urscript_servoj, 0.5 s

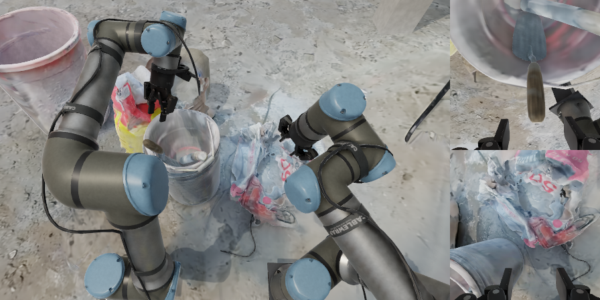R joints -55 -56 -112 -85 86 87, 348 -232 577, 29 10 -95, -76 -58 -29, 48. L joints -93 -108 -66 -124 104 34, 485 196 536, -43 24 -87, -63 -77 10, 58. Camera -97 -43 1245, 54 0 -84, 3 -100 1
servoj([-0.9558, -0.9737, -1.9500, -1.4802, 1.5086, 1.5234]) # right
rq_move(116) # right
servoj([-1.6219, -1.8842, -1.1493, -2.1612, 1.8200, 0.5994]) # left
rq_move(87) # left

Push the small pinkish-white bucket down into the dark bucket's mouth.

servoj([-1.1875, -1.4789, -1.3709, -1.9592, 1.4531, 1.0096]) # left
rq_move(88) # left
